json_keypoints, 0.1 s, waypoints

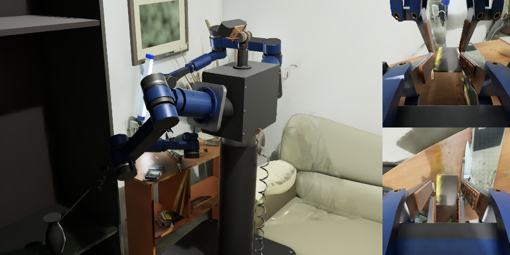R 428 -74 65, 0 0 -100, -44 -90 0, 52. L 400 -60 64, 79 -40 -46, -45 -89 1, 44. Camera -809 1382 844, 55 -76 -34, -81 -59 0
{"right": {"points": [428.6, -73.5, 185.2, 443.8, -41.1, 65.1, 412.3, -106.3, 65.3]}, "left": {"points": [304.7, -11.5, 119.5, 385.5, -88.3, 64.8, 414.1, -31.1, 64.2]}}

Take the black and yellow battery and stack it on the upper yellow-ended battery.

{"right": {"points": [435.5, -79.2, 196.2, 451.1, -44.4, 76.2, 418.4, -113.8, 76.3]}, "left": {"points": [294.5, -3.8, 115.8, 385.9, -60.6, 61.7, 394.7, -42.6, 61.6]}}
